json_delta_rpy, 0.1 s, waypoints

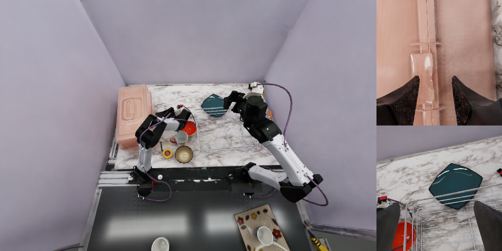R 310 -192 363, 97 8 -21, 2 -96 -27, 90. L 392 241 104, 64 76 -11, -3 -12 -99, 43. Camera -167 41 950, 49 0 -87, -1 -100 0

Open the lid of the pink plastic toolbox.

{"right": {"position": {"x": 0.0, "y": 0.0, "z": 0.2}}, "left": {"position": {"x": -1.5, "y": 10.4, "z": 16.9}, "rotation": {"roll": -2.3, "pitch": -2.1, "yaw": -0.9}, "grip": 0.46}}
